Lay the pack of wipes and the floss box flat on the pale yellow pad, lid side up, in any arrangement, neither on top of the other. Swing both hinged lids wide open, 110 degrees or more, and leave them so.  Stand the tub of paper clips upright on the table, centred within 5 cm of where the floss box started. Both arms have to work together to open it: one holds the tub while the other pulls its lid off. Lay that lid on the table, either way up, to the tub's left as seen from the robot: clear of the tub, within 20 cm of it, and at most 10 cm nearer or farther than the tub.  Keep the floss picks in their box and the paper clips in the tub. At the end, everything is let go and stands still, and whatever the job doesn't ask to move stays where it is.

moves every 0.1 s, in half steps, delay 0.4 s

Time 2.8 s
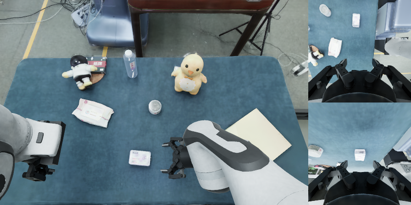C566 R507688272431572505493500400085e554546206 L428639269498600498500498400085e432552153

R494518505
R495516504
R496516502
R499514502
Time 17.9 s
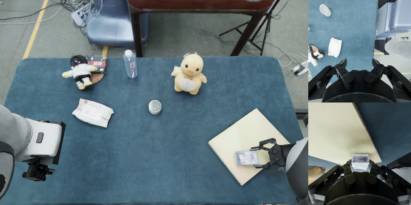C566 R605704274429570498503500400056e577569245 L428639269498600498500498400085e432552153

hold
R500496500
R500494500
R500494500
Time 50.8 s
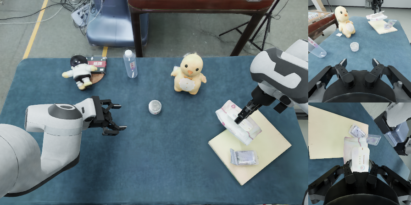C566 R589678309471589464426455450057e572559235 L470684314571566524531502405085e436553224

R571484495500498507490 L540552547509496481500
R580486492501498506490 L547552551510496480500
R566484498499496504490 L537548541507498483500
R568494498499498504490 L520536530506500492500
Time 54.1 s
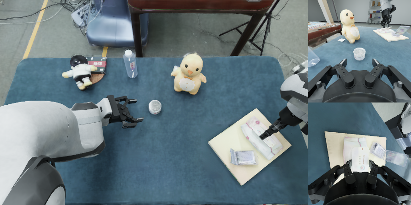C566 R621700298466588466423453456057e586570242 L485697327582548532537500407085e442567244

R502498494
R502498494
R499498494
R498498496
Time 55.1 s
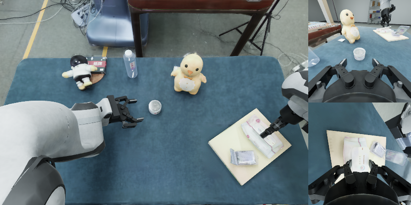C566 R621699299465588466424453456057e586571242 L485697327582548532537500407085e442567244

hold
hold
hold
hold
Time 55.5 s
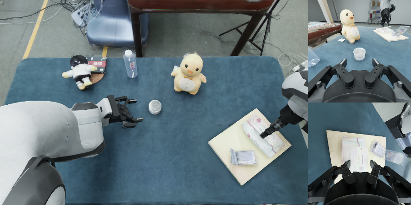C566 R621699299465588466424453456066e586571242 L485697327582548532537500407085e442567244

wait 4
R497502498508498486519
R494504495517498473519
R495506496524496460518
R497504490527494453506
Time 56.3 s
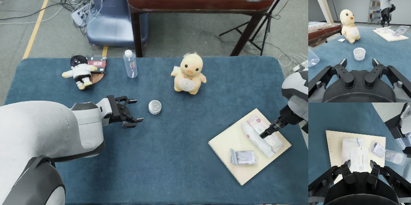C566 R621699299465587466424453456066e586570242 L485697327582548532537500407085e442567244

R501500486526494450500
R505502486526494447500
R508506486526496447500
R510508490528496448500
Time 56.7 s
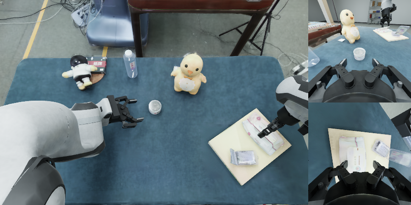C566 R620700300474593474420465451085e582566239 L485697327582548532537500407085e442567244

R509510494528494451500
R507508497528494451500
R503506500519496467500
R499504502513498482500
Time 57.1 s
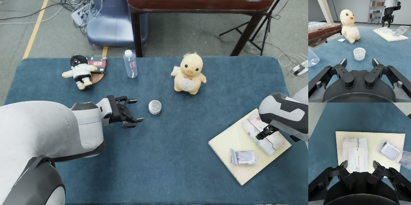C566 R620699300499599488416492446085e575559233 L485697327582548532537500407085e442567244

R500502507506498492500
R507500510505498494500
R510500510502498494500
R509502509502500494500
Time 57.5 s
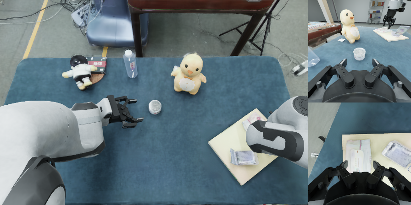C566 R621700298520598500418516444085e570556231 L485697327582548532537500407085e442567244

R504504508
R503504507
R501506506
R502506504
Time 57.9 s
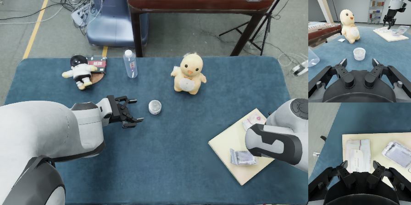C566 R621700298521598502419518444085e569556230 L485697327582548532537500407085e442567244

R503506502
R504506501
R503506502
R503506502
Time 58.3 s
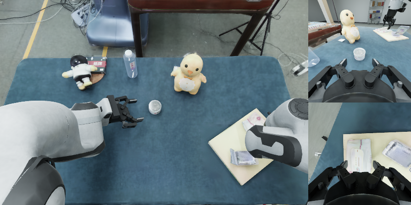C566 R621700299523597502419520445085e569556231 L485697327582548532537500407085e442567244

R502506504
R502504504
R502502504
R502500504
R504500505
R502498504
hold
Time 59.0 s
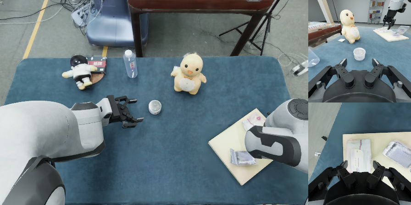C566 R621700299523597502419520444085e569556231 L485697327582548532537500407085e442567244

hold
hold
hold
R510502507
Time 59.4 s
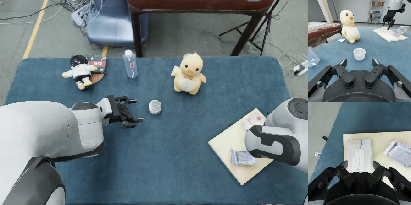C566 R621700299523597502419520444085e569556232 L486697327582548532537500407085e442567244

R520502517
R530502527500498500500
R536502531
R536498529
R531490522
R525478520498498506500
R523468519498498506500
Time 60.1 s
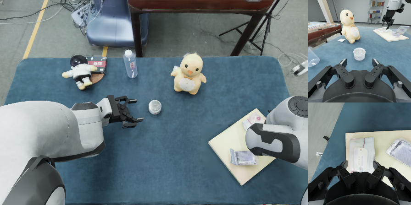C566 R624700302524597503420522445085e570557233 L486697327582548532537500407085e442567244

R528460526498498506500
R538452530498498506500
R546458536500498507500
R553464539500498507500
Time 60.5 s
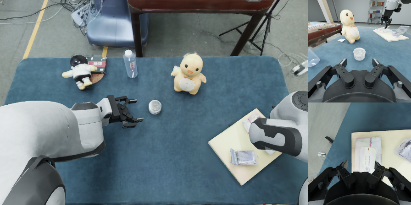C566 R628699306525597503420523445085e571559235 L486697327582548532537500407085e442567244

R556484538500498507500
R559504538500498507500
R556524536499498509500 L523516509
R550538534499498509500 L546532519
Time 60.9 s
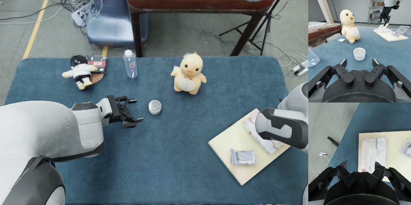C566 R634693311526597503420523445085e572559235 L486697327582548532537500407085e442567244

R540538527499498509500 L557540524
R525526520500498507500 L570560533
R511514513500498507500 L573574543
R501500508500498507500 L555566543
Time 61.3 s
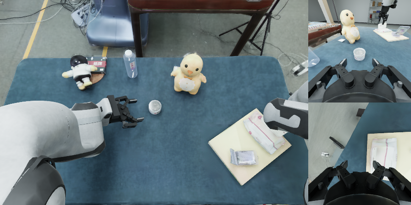C566 R643692316526597503420523445085e576562237 L486697327582547533537500407085e442568244

R492472504501498508500 L543560539
R486450502501498508500 L529548536
R481438499501498508500 L521540532
R481442496501498508500 L516530529
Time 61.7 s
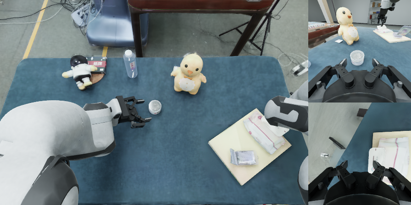C566 R647697318526597502420523444085e579566242 L495701328582547532537500407085e446571246

R477442491501498508500 L512526524
R475448490500496510500 L509522521
R475454487499496509500 L507520517
R473458486499496509500 L507520517
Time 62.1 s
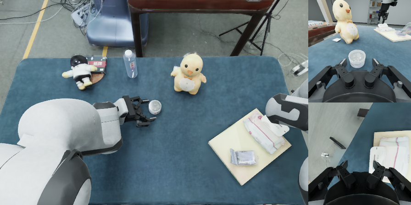C566 R648694319526596502420523445085e578566241 L500706330582547532536499407085e448575249

R473460486500496507500 L507520517
R475460484500496507500 L505518516
R476460482500496507500 L505516514
R477462481500498507500 L501510508
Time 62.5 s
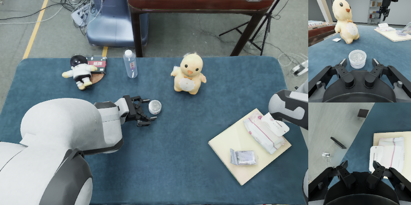C566 R647689320526597502420523445085e577564239 L500706331582547532536500407085e449576250

R478466479500498507500 L496502505
R478472479500496507500 L496496502
R478478479500496507500 L496492499
R479482478499496509500 L497492498
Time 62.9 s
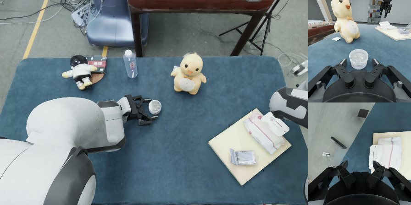C566 R646686321526597502420523445085e576562238 L501709333582548532536500407085e449578251

R479482478499496509500 L498492496
R479482478499496509500 L501494496
R481482481500498507500 L502494494
R485486487501498506500 L501494496
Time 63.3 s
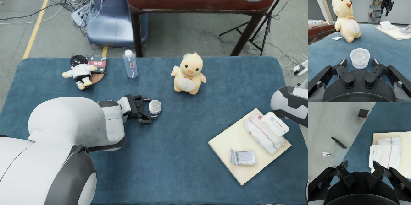C566 R646685321526597503420523445085e576562237 L501709334582548532537500407085e449579252

R490492493 L501494496
R494500498 L498494496
R499506502 L499496494
R503508502 L497498493
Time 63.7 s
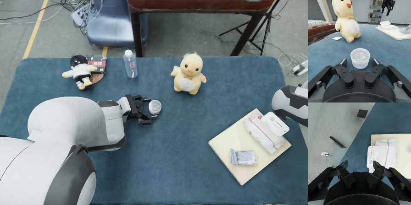C566 R644683319524597502420521444085e575560235 L501709334582548532537500407085e449579252

R506506505 L497500493
R508504506 L497500493
R508504506 L497500493
R508504506 L498500496
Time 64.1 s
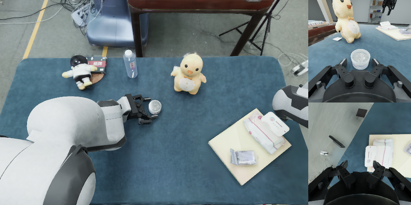C566 R643682318522597502420520443085e575559233 L501709334582548533537501407085e449579252

R505504506
R505504506
R504504508
R504504508
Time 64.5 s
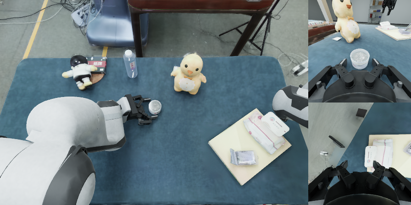C566 R643682317522597502420519443085e575559233 L501709333582548532537500407085e449579252

R505504506
R505502506
R505500506
R504500505
R502498501
hold
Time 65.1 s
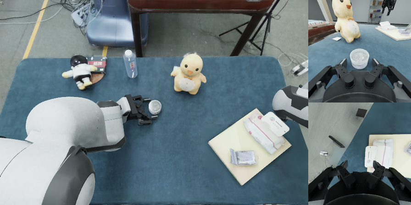C566 R643683318522597502420519443085e575559233 L501709333582548532537500407085e449578251

hold
hold
R473488490 L500500500500500500460
R447476484 L503500500500500500460
